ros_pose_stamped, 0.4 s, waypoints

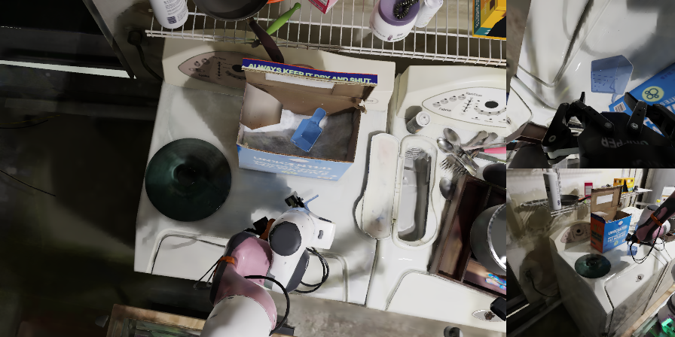R 448 -218 56, 30 -21 -93, 76 65 9, 88. Camera 256 -96 1401, 21 4 -98, 17 -98 0
pose: {position: {x: 0.4481, y: -0.2181, z: 0.0556}, orientation: {x: 0.418, y: 0.890, z: -0.032, w: 0.181}}
gripper: {position: 0.0885}

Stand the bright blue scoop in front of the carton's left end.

pose: {position: {x: 0.4597, y: -0.2056, z: 0.2437}, orientation: {x: 0.258, y: 0.960, z: -0.002, w: 0.106}}
gripper: {position: 0.0886}
